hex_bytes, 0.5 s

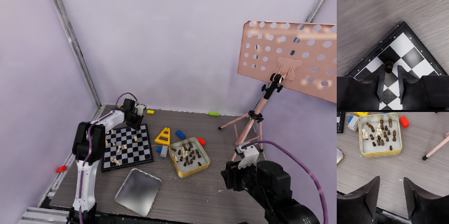R 241 561 251, -22 52 82, 97 0 26, 45. L -184 784 637, 27 83 48, 88 -1 -48, 23. Camera 828, 2 71 71, 100 -3 0

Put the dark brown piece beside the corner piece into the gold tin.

80080080080080080079A7FC7FC805800800800BBC
